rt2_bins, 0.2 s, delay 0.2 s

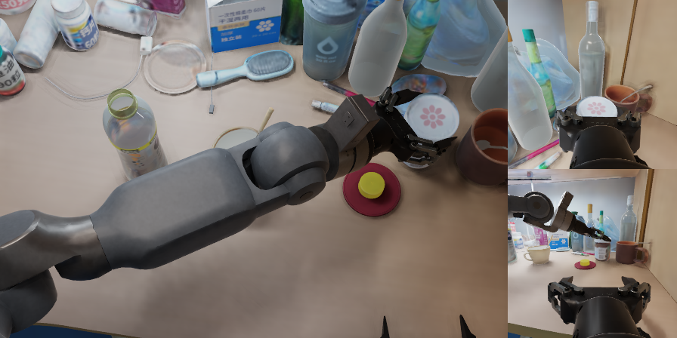R 324 -197 62, 96 17 -21, 17 -98 0, 103. L 620 -195 99, 57 -71 -41, -78 -63 0, 84. Camera 122 4 941, 40 7 -91, 16 -99 0

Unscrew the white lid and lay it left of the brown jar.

0 128 128 128 128 128 128 0 108 129 128 128 128 98 148
